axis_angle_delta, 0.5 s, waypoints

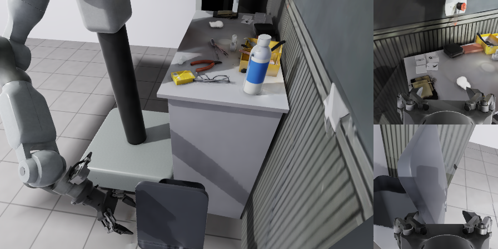R 271 -673 -229, 71 -3 -70, 16 -97 20, 89. L 298 449 215, 77 -30 -57, -37 -93 -1, 89. Camera 479 -927 477, -11 70 -71, 99 16 0

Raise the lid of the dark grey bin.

right position: -0.6 -3.4 0.0; rotation: 0.70 0.01 -0.71 13.9
